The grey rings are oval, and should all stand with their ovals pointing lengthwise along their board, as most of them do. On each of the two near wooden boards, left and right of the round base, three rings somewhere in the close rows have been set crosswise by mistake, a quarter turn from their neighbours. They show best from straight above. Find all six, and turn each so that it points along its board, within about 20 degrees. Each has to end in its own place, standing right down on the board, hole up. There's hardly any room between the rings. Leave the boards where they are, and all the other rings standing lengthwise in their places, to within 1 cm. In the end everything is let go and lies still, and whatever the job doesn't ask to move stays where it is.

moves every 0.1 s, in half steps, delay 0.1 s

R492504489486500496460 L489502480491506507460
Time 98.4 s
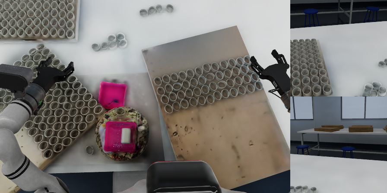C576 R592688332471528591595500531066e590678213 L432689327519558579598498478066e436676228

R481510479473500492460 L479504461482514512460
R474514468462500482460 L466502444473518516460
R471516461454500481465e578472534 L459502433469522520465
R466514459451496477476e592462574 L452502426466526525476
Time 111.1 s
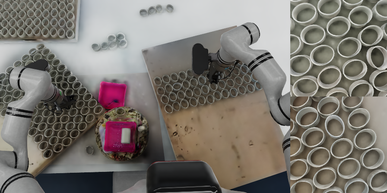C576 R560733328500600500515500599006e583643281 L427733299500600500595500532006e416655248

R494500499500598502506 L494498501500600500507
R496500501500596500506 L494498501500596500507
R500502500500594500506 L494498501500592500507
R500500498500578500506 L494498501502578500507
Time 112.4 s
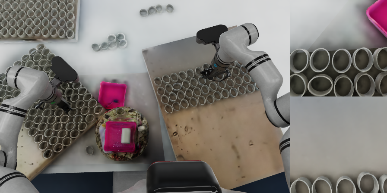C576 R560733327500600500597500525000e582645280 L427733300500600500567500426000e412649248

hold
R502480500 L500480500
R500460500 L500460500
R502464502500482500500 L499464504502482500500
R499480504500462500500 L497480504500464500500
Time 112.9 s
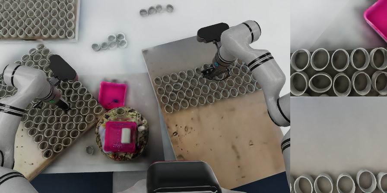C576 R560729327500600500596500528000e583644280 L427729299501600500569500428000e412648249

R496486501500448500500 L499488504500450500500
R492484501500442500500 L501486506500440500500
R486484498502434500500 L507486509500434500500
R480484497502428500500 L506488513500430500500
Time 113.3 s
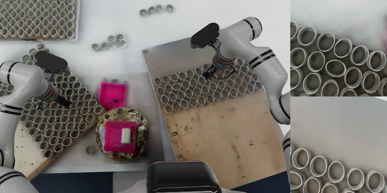C576 R558726327500600500578500563000e583642281 L426725300500600500592500460000e412648249

R475486492500424500500 L508490517500428500500
R471486492500424498500 L507490521500424500500
R459488492500424500500 L510492526500426500500
R455492489500426500500 L512494528500428500500
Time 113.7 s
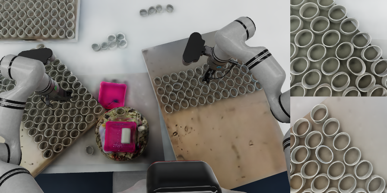C576 R553723325500600500532500595000e582640282 L427723304500600500599500515000e416649253

R451494487500432500500 L514496528500434500500e536510530
R449496487500434500500 L512496530500438498500e536508530
R453496487500444500500 L512500526498448498500
R457498490500454500500 L511500524500456500500
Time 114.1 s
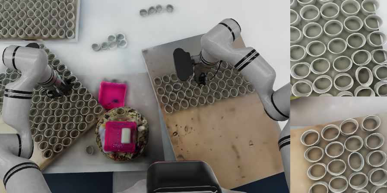C576 R544723323500600500483500599000e578639283 L428722310500600500580500560000e421651258

R475500494500474500500 L510500516500476500500
R488500498500492500500 L505500507
hold
hold
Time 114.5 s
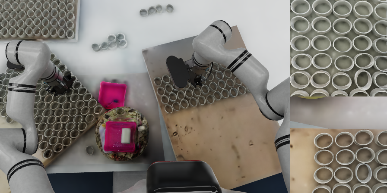C576 R540722321500600499468501595000e575639283 L429722312500600500570500572000e424650261

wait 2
R479506495500502500500 L490506513
R459512488 L476512525
R448518482500502502500 L469516532502502500500
R450522483 L469518534
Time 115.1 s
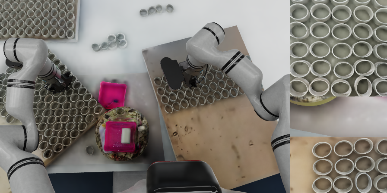C576 R535724320500600499469501595000e571639283 L427724315501600500570500571000e425648263

R465524489 L478520523
R479522493 L488520514
R494520497 L497520506
R498520500 L500520502
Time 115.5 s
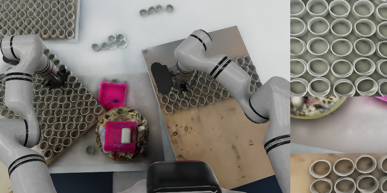C576 R529728318500600499469501595000e567641282 L423728319500600501571499571000e427646266

R502520500 L502520500
R502520498 L502518500
R502516498500502500514 L502514498500500500514
R502510498500502500506 L500510498500500500506
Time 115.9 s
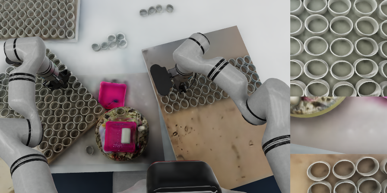C576 R529732318500600500469500595001e566642281 L423732319500600501571499571001e428647266

R502506500500500500505 L500506498498500500506
R502504500 L500504498
hold
hold
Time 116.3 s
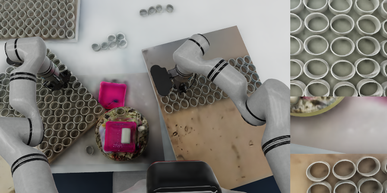C576 R529733318500600500469500595004e565643281 L423733319500600500570500571005e428646266

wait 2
R500502498500528500509 L500502500500528500508
R500502498500556498509 L498502500500556500508
R500500498500576500507 L496500501500574500507
R499500496500588500506 L496500499500588500507
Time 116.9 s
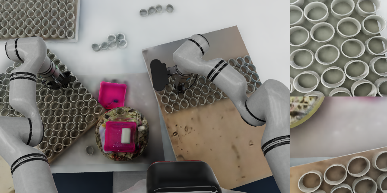C576 R529733318500600500498500600006e565643281 L423733320500600500588500547006e428646267

R500502498500594500506 L496500499500594500507
R498502500500600500506 L494500497500598500507
R498500500498598500506 L494498497500596500507
R494500497500592502506 L494498497500592500507
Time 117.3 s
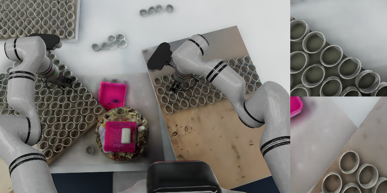C576 R529733318500600500565500576006e565645280 L423733319500600500597500476006e427645267

R498500500500578500506 L494500499502578502507
R501502496500566500506 L496500501502564500507
R502500498500542498493 L498500500500540500493
R502500498498518500493 L496498497500518500493
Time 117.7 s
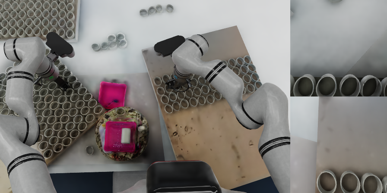C576 R528733318500600500595500531004e564646280 L423733319500600500571500429005e426644267

R500500498498508500500 L498498500500508500500
hold
R496498499
R500500500 L500500500
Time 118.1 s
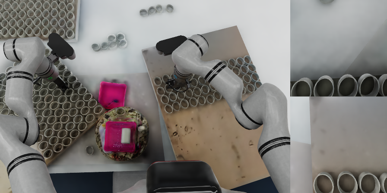C576 R529733318500600500597500525000e563646279 L422733319500600500566500425000e426644267

hold
hold
hold
R500480500 L500480500
R500460500 L500460500
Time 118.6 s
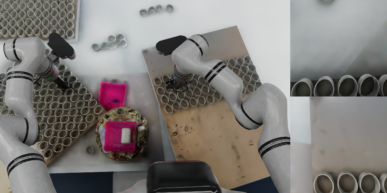C576 R528733318500600499597500525000e563645280 L423732319500600500566500425000e426644266

R504458503 L498458500
R506464503 L496466497
R512464498500498500540 L494462487500498500540
R517458494500496500540 L492454483500496500540
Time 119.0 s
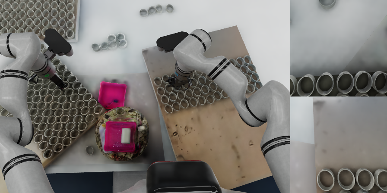C576 R529725317500600499597500526004e566644281 L422725318500600500567500425004e423642265

R532454488500498500540 L485446465500496500540
R543452484500500500537 L480438455500498500539
R560452476500500500524 L471432435498498500526
R571450472500498500512 L467428424498496502514
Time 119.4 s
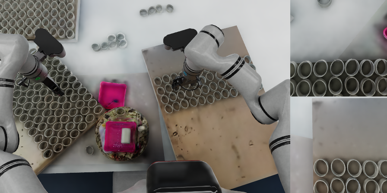C576 R534716314500600500596500528057e574643281 L420713311501600500568500427057e415640259

R584450466 L459424409
R591452461500498498500 L456422399500496502500
R597456458 L453426392
R599458458e598472476 L455430390
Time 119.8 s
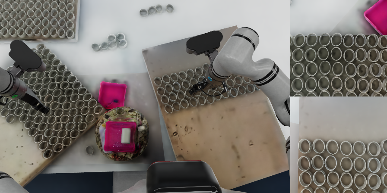C576 R550705307500600500595500530064e589643279 L414697293501600501569500428065e405636246

R593464461e597462474 L458438399e453442408
R586468466500500498500 L461444407498496502500e459432405
R549484481 L474466446
R521496493 L489490480
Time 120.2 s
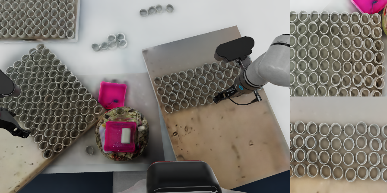C576 R565699300500600500595500530064e604638275 L407685275500600500570500429065e397627231

Re508490499
hold
hold
hold
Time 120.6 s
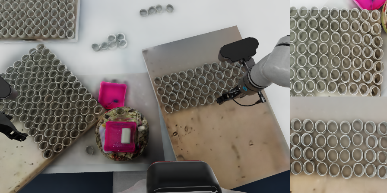C576 R567698299500600500595500530064e606637274 L406685274500600500571500429065e396626229

hold
hold
hold
hold
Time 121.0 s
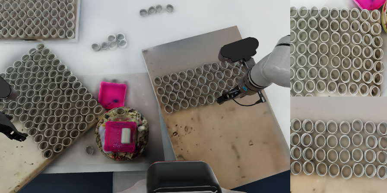C576 R567698299500600500595500530064e606637274 L406685274500600500571500429065e396626229

hold
hold
hold
hold
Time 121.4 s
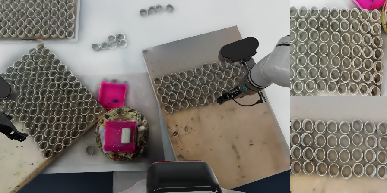C576 R567698299500600500595500530064e606637274 L406685274500600500571500429065e396626229

hold
hold
hold
hold
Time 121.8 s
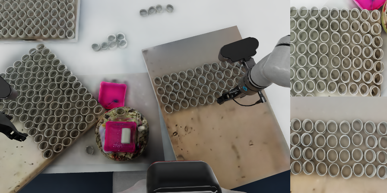C576 R567698299500600500595500530064e606637274 L406685274500600500571500429065e396626229

done
